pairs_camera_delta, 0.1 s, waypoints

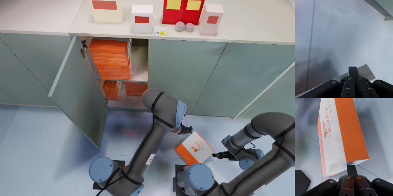R 503 431 1278, -65 23 73, 74 -4 67, 0. L 351 275 1371, 72 27 64, 68 -45 -58, 0. Camera 1454, 0 -52 -86

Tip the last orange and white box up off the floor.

R: position x=-11 y=-10 z=-2 rotation rx=+0.1 ry=-0.3 rz=+0.1 grip=-1 | L: position x=-7 y=-9 z=-9 rotation rx=-0.2 ry=+0.0 rz=+0.1 grip=-1
